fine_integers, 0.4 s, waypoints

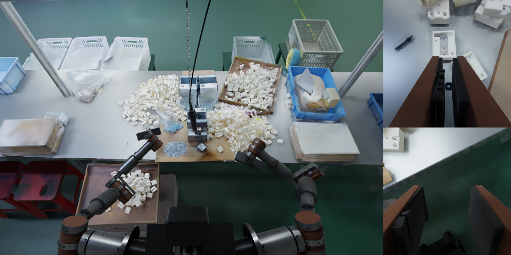R 454 -332 79, 30 -17 -94, -48 -88 1, 31. L 701 275 53, 58 17 -80, 30 -95 1, 5. Camera -118 -21 1311, 56 1 -83, -1 -100 -2
45354,-33166,7943,29065,-7482,5247,3060,70138,27454,5336,-28627,-4394,-9694,548

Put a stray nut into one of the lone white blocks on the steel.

45339,-33016,7974,29100,-7433,5301,3000,70669,27606,5008,-28598,-4414,-9679,174
